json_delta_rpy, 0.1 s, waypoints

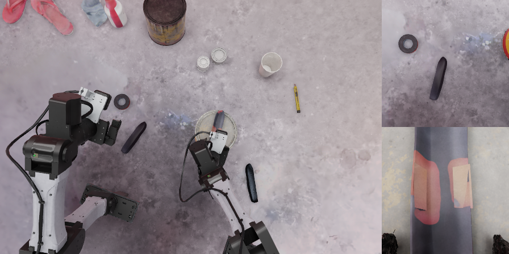R 340 -10 214, 59 5 -81, 6 -100 -1, 63. L 273 317 501, 45 -3 -89, -3 -100 2, 94. Camera 235 35 1291, 12 5 -99, 34 -94 -1

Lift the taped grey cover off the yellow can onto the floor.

{"right": {"position": {"x": -3.5, "y": -0.1, "z": -10.6}, "rotation": {"roll": -0.6, "pitch": 1.2, "yaw": 2.2}, "grip": 0.66}}
